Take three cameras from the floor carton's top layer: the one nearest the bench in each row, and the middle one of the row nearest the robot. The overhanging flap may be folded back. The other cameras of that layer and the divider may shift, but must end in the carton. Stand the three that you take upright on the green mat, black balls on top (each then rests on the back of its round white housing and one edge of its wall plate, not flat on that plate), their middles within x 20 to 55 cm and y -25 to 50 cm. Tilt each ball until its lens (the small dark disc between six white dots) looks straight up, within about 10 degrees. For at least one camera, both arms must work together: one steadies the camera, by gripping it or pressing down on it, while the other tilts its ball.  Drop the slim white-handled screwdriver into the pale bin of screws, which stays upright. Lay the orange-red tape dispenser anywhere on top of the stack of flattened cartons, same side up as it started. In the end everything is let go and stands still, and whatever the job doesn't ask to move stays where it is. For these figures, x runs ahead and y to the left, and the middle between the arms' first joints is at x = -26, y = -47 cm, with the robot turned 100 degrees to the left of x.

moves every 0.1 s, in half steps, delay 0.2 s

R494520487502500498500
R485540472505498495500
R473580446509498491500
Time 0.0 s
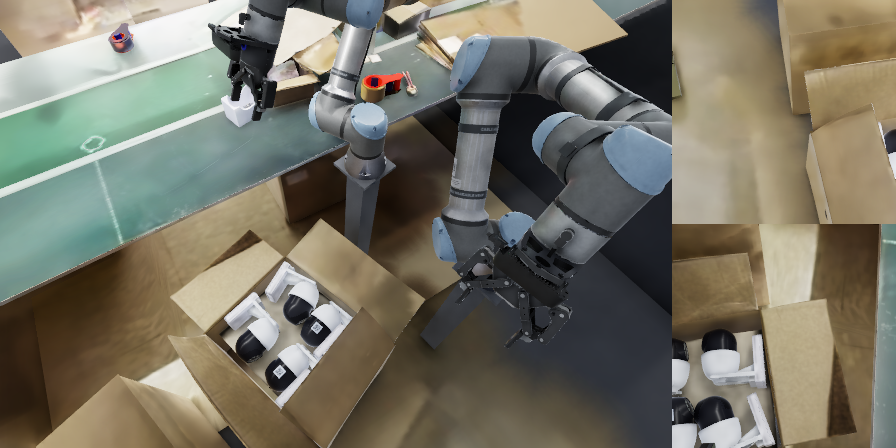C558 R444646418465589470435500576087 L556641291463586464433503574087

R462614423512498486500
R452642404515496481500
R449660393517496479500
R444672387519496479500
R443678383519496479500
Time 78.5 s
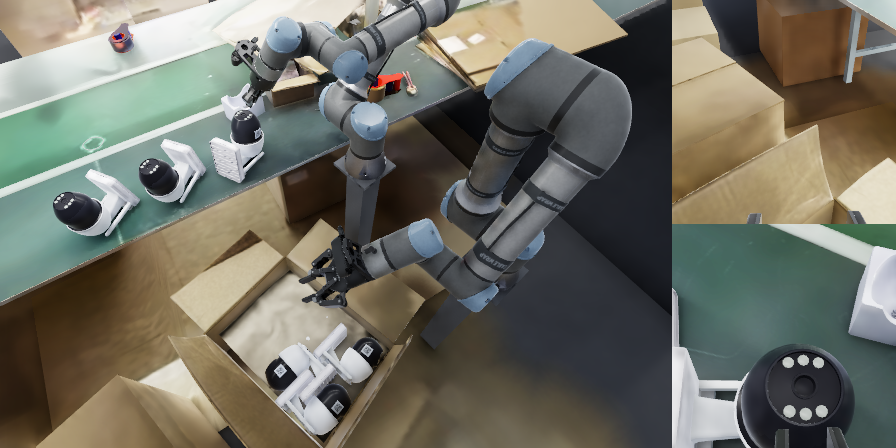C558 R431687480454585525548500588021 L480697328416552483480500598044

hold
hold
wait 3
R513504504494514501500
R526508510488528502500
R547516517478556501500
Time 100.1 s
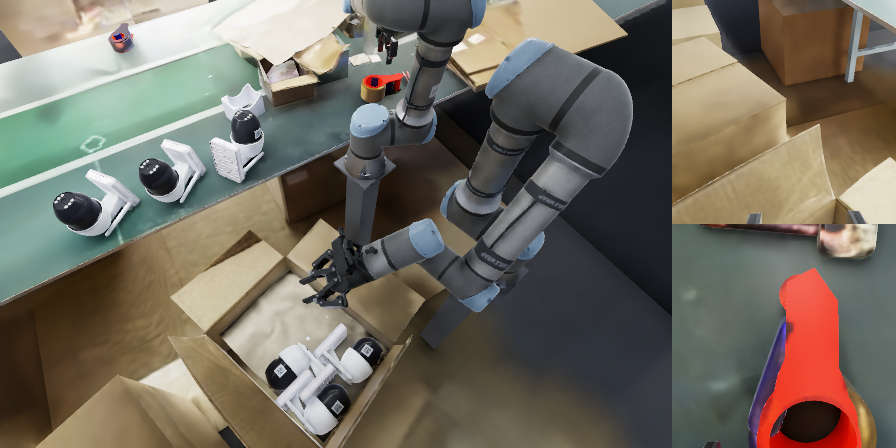C558 R547712572500600500531500405085 L480697328416552483480500598044

R532610499
R516602498
R508586497
R504576497
R502566498
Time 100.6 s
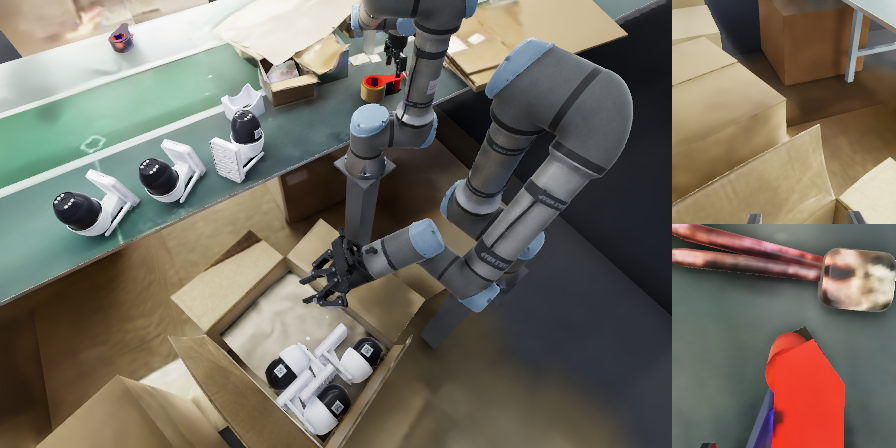C558 R556728573500600500533500406087 L480697328416552483480500598044

R502562498
R501546496
R501532496
R501520496500500500460
R501510496500500500460
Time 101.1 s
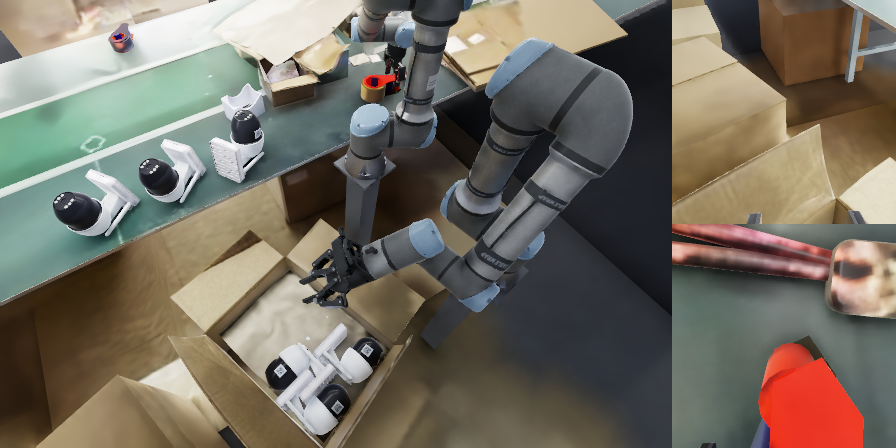C558 R556738573500600500533500406087 L480697328416552483480500598044

R502506498500500500460
R500504498
R500502498500500500460
R500500498500500500460
R500500500500500500460
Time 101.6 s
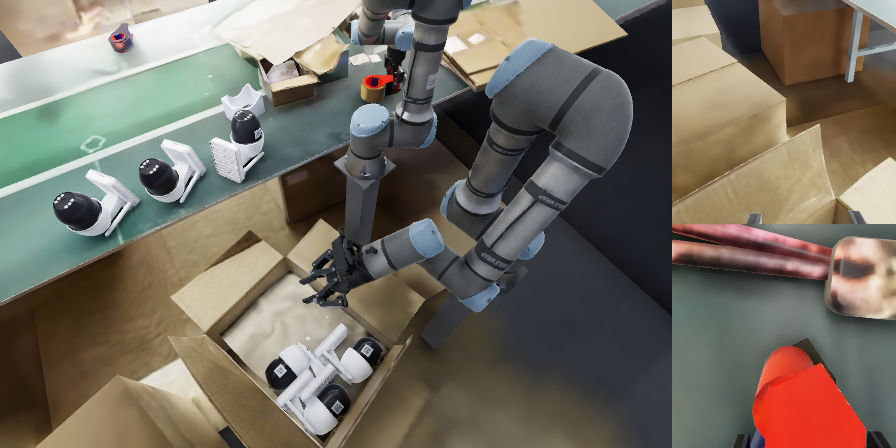C558 R557739573500600500533500406054 L480697328416552483480500598044

R500494498498500500460
R500494498498500500460
R500494498
R500494498
R500494500
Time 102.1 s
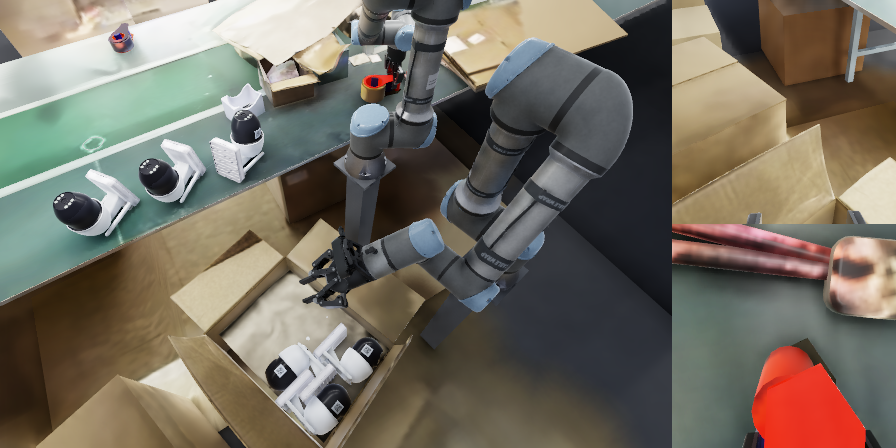C558 R557739573500600500533500406049 L480697328416552483480500598044

R500494500
R500494502
R500494502
R500496502
hold
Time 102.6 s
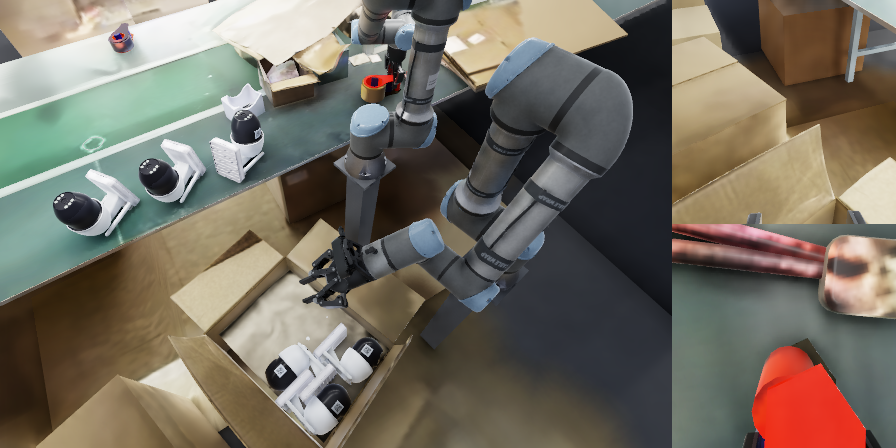C558 R557739572500600499533499406049 L480697328416552483480500598044

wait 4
R500486500
R500470500
R507428503
R511390504
R528352510
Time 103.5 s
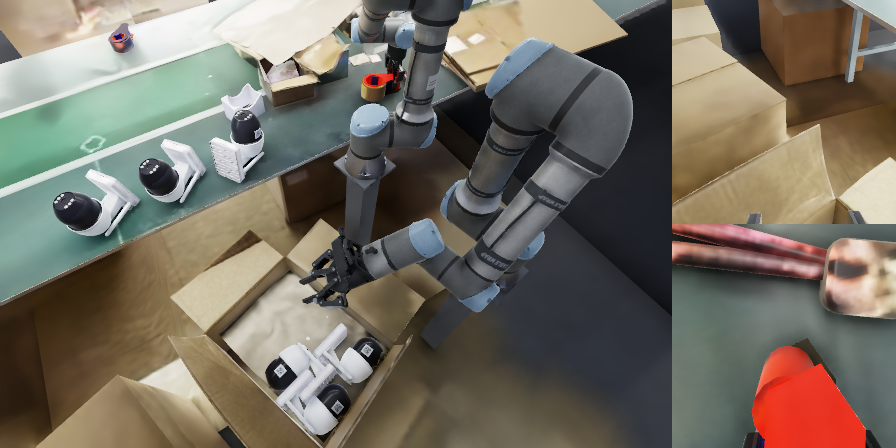C558 R557737572500600500533500406049 L480697328416552483480500598044

R541326514
R578330530500504500490
R610344543500508500490
R645380558500512500490
R669414569500514500490
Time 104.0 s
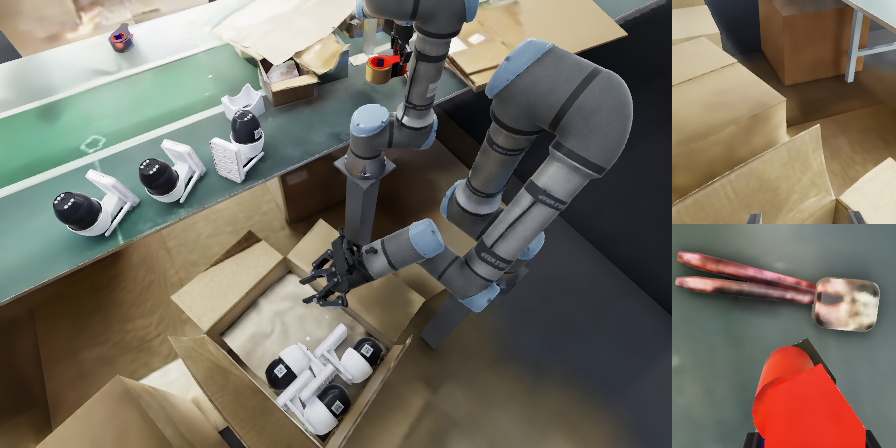C558 R562716575500600500533500406049 L480697328416552483480500598044

R686448576500516500490
R697470580500518500490
R701484584500520500490
R704492585500520500490
R706496585500520500490
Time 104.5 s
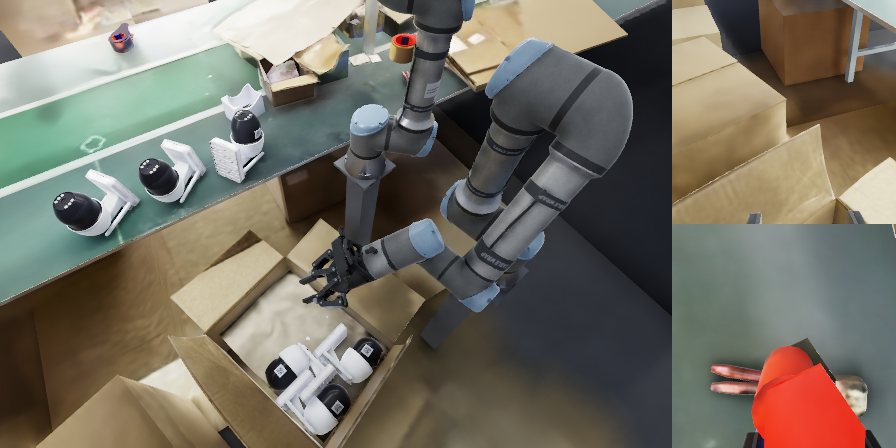C558 R586703585500600500526500403049 L480697328416552483480500598044

R706498585500520500490
R706500585498520500490
R706500587498520500490
R706500587498520500490
R706500585498518500490
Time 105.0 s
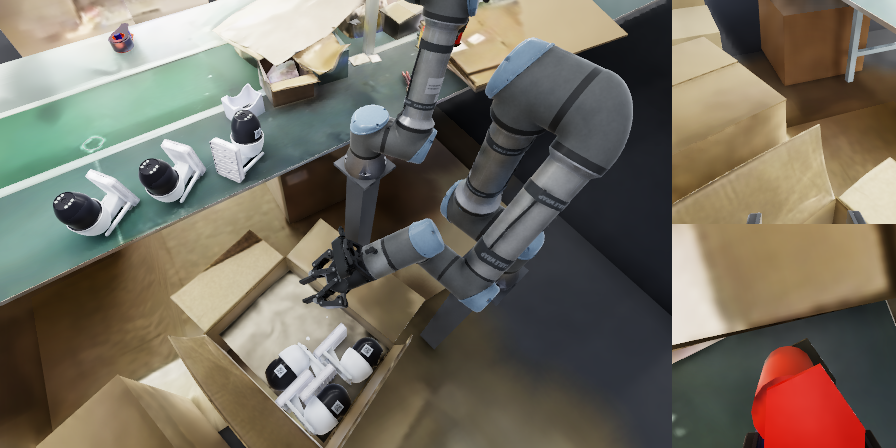C558 R617702599500600500515500401049 L480697328416552483480500598044

R703502583500518500490
R701504584500518500490
R686520576500518500490
R671536570500516500490
R627564551498512500490
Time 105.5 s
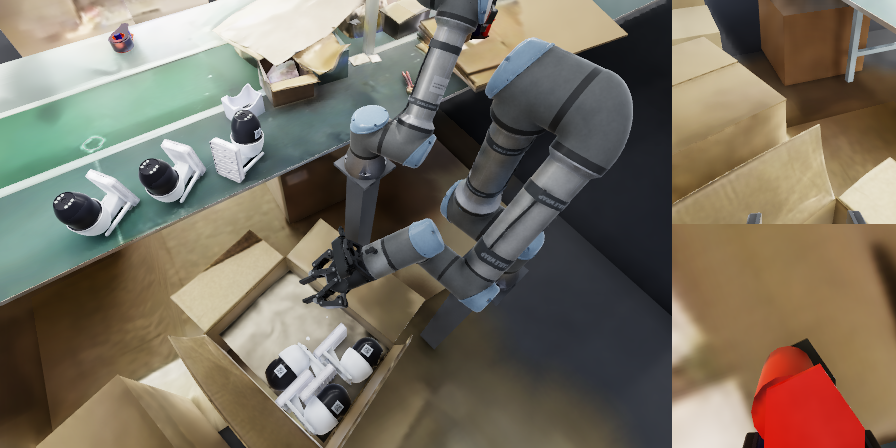C558 R647701612500600500506500400049 L480697328416552483480500598044

R588586535498508500490
R554596520
R528600510
R515584506
R506570501
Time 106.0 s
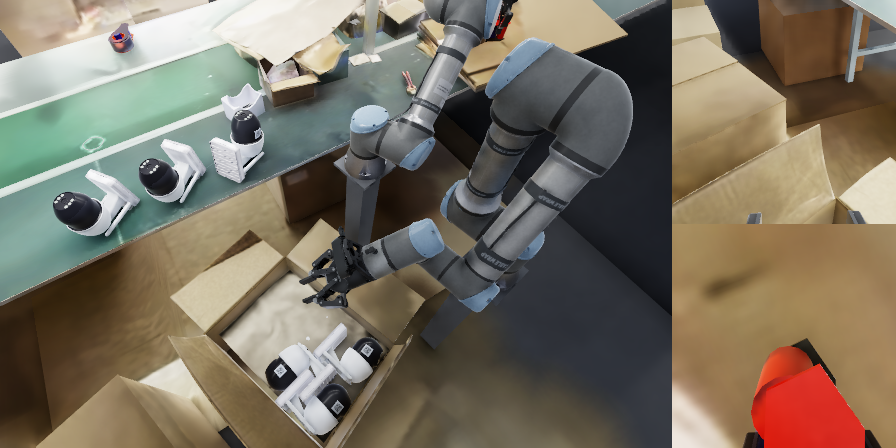C558 R665710620500600500500500400049 L480697328416552483480500598044

R502550500
R502532498
R500520498
R500514498
R500510498
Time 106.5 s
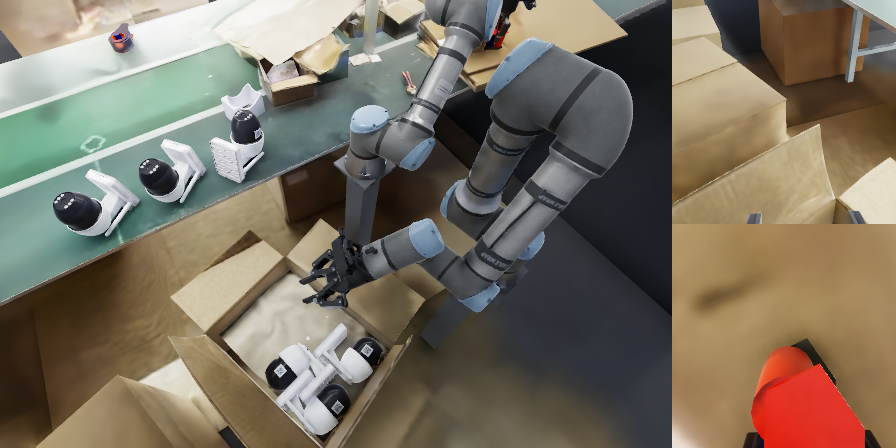C558 R667719620500600500500500400049 L480697328416552483480500598044

R500508500
R500504500
hold
hold
hold
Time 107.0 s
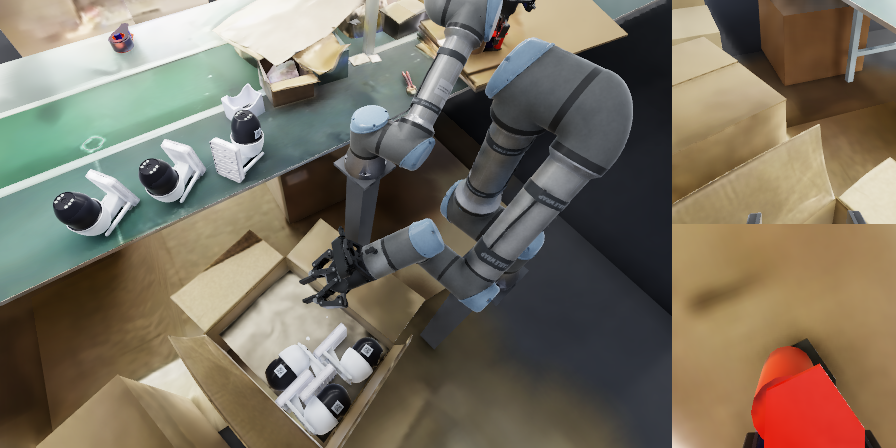C558 R667720620500600499500499400049 L480697328416552483480500598044

hold
hold
R500498500502500500518
R500498500502500500518
R500498500502500500518
R500498500500500500518
